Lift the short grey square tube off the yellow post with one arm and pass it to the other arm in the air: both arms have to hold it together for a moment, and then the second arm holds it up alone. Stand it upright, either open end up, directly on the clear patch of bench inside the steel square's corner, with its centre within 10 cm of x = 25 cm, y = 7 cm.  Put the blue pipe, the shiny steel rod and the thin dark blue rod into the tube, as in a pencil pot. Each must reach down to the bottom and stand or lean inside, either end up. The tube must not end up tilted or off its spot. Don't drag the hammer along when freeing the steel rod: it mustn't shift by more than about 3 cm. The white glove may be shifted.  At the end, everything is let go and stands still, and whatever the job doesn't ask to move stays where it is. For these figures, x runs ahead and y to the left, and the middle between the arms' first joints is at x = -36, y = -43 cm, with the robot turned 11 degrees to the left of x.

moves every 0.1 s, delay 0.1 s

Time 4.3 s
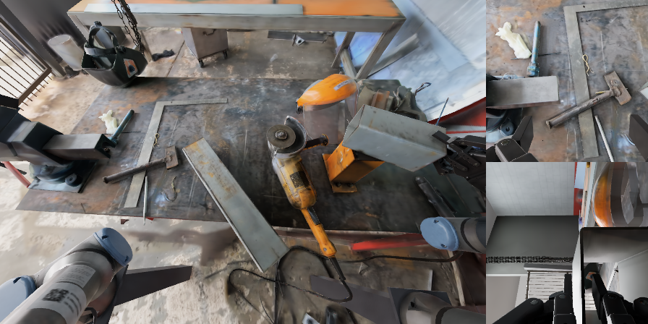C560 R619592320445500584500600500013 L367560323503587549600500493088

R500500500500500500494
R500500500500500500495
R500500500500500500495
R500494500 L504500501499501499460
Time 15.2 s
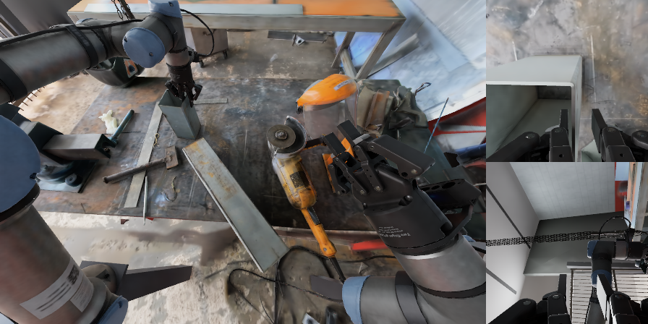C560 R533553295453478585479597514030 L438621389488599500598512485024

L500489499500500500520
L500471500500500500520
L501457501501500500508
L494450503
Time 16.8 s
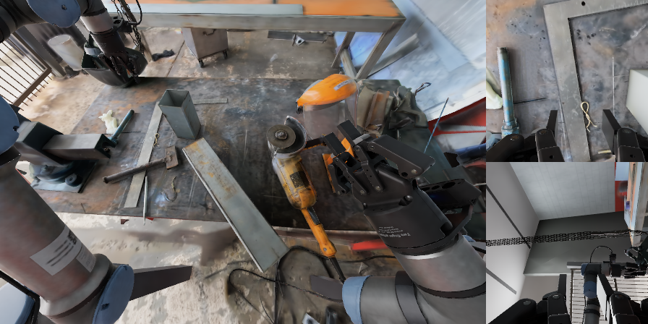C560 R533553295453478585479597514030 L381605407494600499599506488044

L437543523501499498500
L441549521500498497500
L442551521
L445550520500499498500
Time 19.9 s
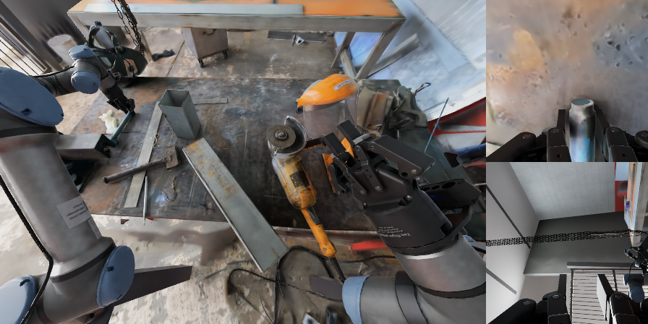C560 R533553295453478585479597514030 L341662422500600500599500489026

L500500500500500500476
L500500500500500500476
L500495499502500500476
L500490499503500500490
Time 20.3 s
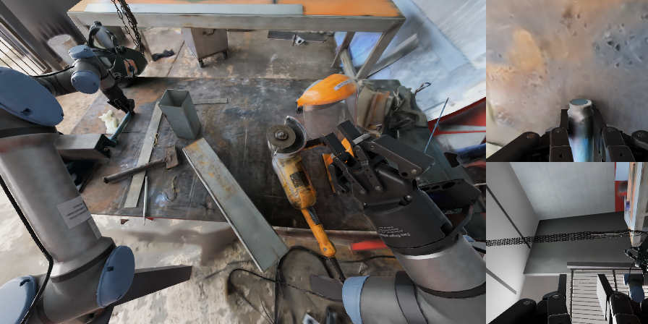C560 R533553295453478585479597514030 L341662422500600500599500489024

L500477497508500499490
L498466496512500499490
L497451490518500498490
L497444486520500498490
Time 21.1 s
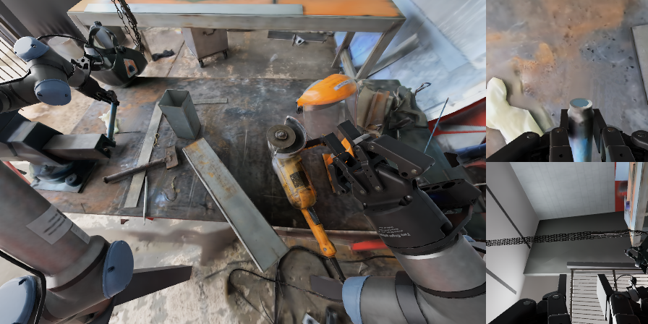C560 R533553295453478585479597514030 L340634412504593537599500489024

L494453455526500497490
L494456452528500498490
L493465449530500497490
L494470449531500497490
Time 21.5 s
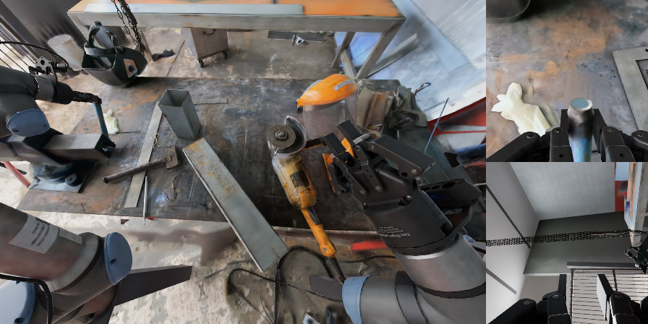C560 R533553295453478585479597514030 L338618396508575566599500489024

L494474456528500497490
L496474464524499497490
L498463480521500498490
L500452489520500498490
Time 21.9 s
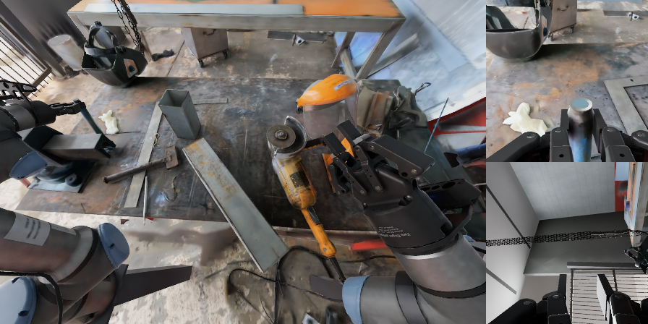C560 R533553295453478585479597514030 L336608381510548587599499489024

L513444499516500499490
L525444502512500499490
L545445505507501499490
L553446507505502500490
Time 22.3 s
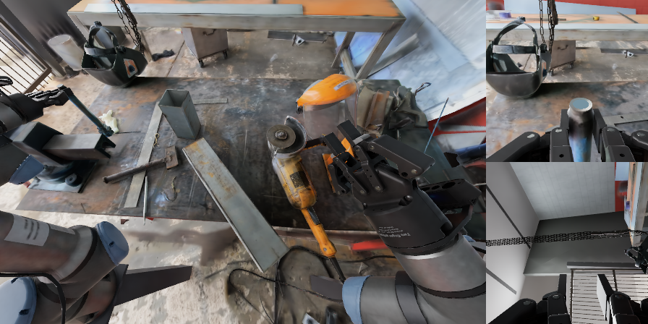C560 R533553295453478585479597514030 L342589380511531594599499489023

L562448507503502500490
L561449508503502501490
L562449507
L562449507502501500490
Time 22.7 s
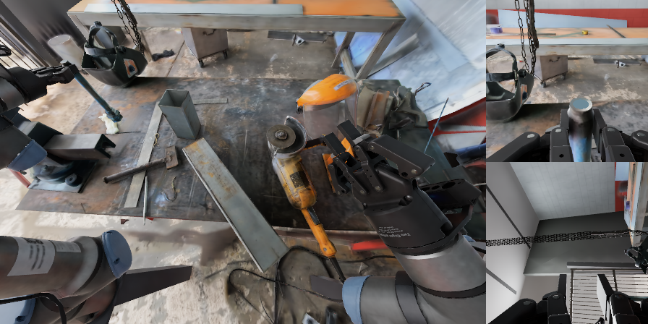C560 R533553295453478585479597514030 L363571383513528595599500486023

L565453507
L567457507502502500490
L572468508
L574475508
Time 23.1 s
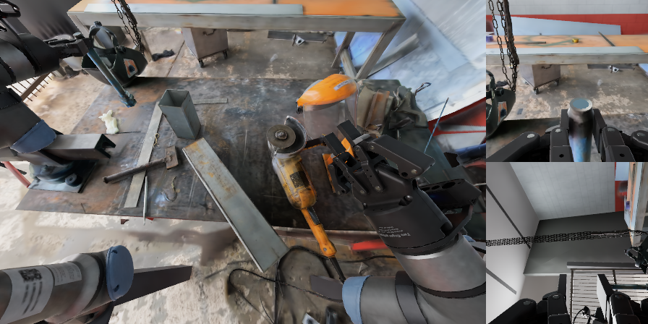C560 R533553295453478585479597514030 L387556385515526595599500485023

L576489508
L574495508
L565501507
L555500506
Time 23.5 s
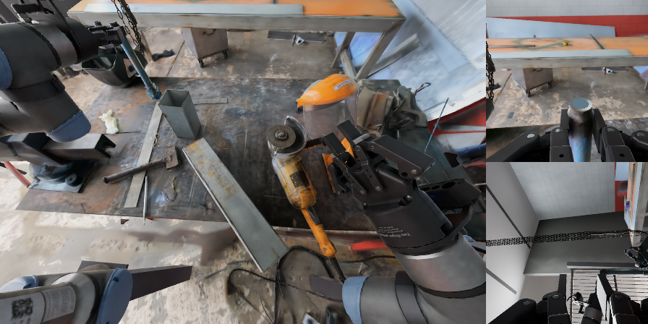C560 R533553295453478585479597514030 L415553388515526595599500484023

L535500504
L524499503
L509497501
L505497500
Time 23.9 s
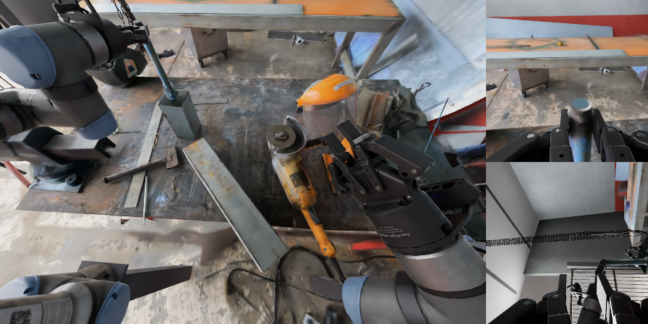C560 R533553295453478585479597514030 L427554390515526595599500484023

L500496500
L500496500
L500496500
L500497500
L500497500
L500498500
hold
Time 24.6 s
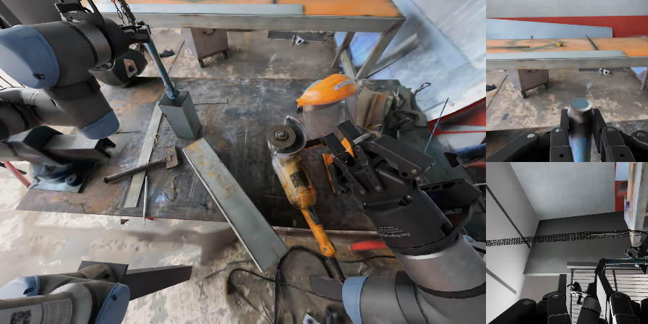C560 R533553295453478585479597514030 L428553390515526595599500484023

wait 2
L500504500501500501490
L500509500501501502490
L500527500
L500540500499501502490
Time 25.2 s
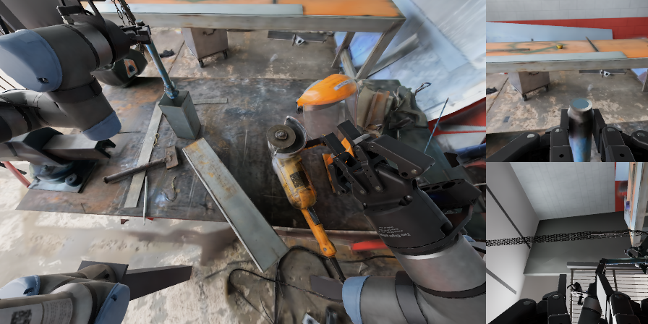C560 R533553295453478585479597514030 L428554390515524596599502484023

L499554500
L499558500
L500562499
L501562498
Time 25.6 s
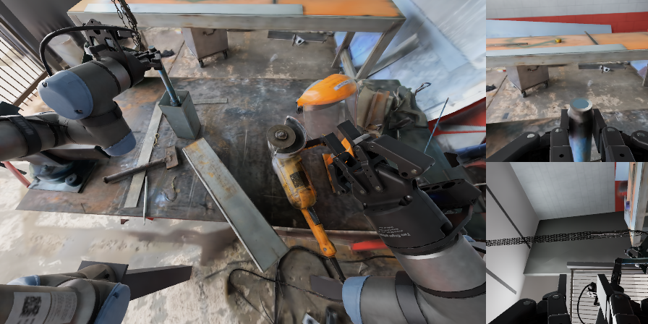C560 R533553295453478585479597514030 L428572390516525596599503483023

L503561495
L504561494
L504554494
L503547495
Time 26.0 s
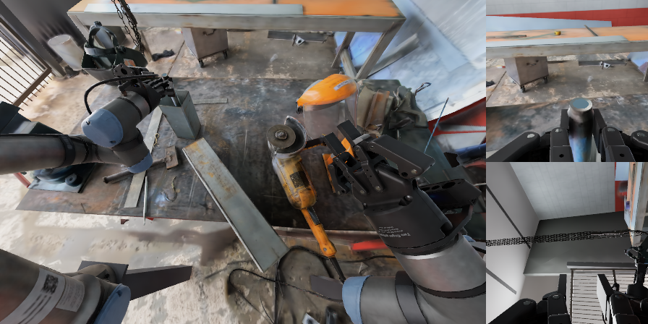C560 R533553295453478585479597514030 L429593388516525596599503483023

L502533496
L501524498
L501515499
L501514499
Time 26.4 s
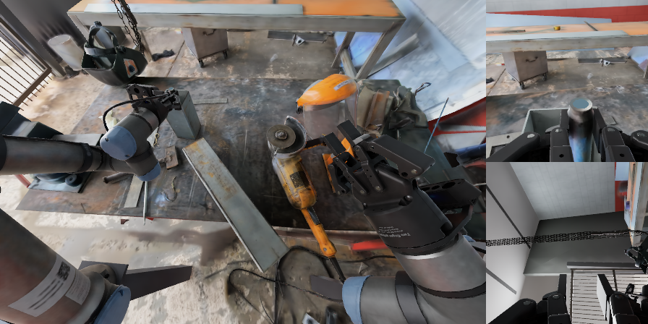C560 R533553295453478585479597514030 L430604387515525596599503483023

L501509498
L500506499
L500503499
L500503500
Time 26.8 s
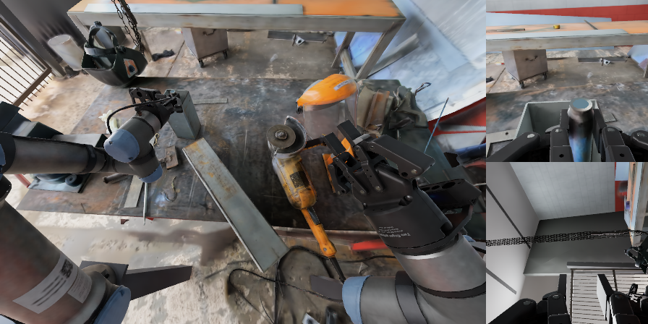C560 R533553295453478585479597514030 L430606387516525596599503483023

L500503500
L500502500
hold
hold
L500501500500500500515
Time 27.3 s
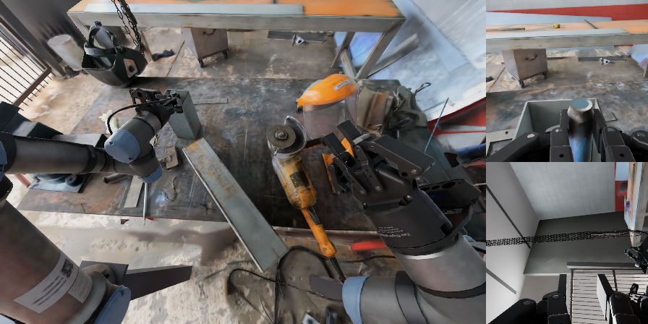C560 R533553295453478585479597514030 L430607387516525595599503483023

L500500500500500500515
L500500500500500500515
L500500500500500500510
hold
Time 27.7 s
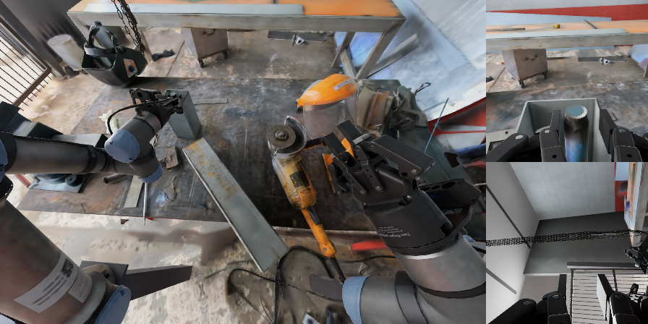C560 R533553295453478585479597514030 L430607387515525595599503483038

hold
L499494498
L499488497
L498474494
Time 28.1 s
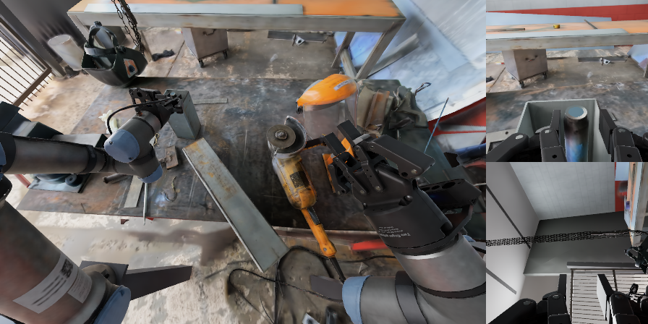C560 R533553295453478585479597514030 L430606387516525595599503483038

L498465492
L491465493497502503500
L484472495495504506500
L470485501490507511500
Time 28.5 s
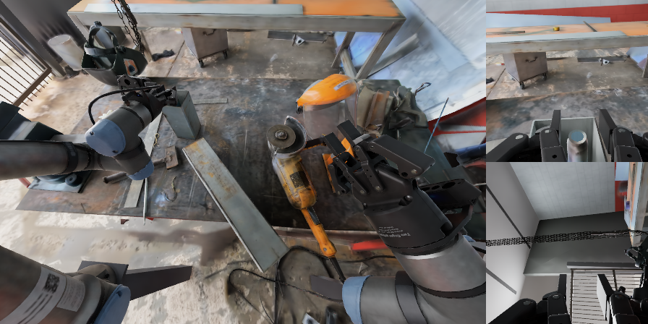C560 R533553295453478585479597514030 L428595384516528595598504482038

L462494503487509515500
L449502507482512519500
L443502508480514522500
L437503509478515524500
